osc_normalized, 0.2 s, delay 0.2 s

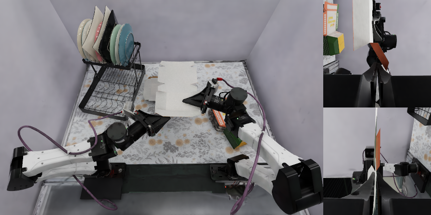R 230 -72 294, 39 92 -2, -2 -1 -100, 2. L 145 8 305, 69 -72 1, 2 3 100, 0. Camera -140 6 849, 52 3 -86, 2 -100 -2

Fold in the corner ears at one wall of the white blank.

[0.000, 0.000, 0.000, 0.000, 0.000, 0.000, 0.99, 0.001, 0.006, 0.002, 0.000, 0.000, 0.000, 0.99]
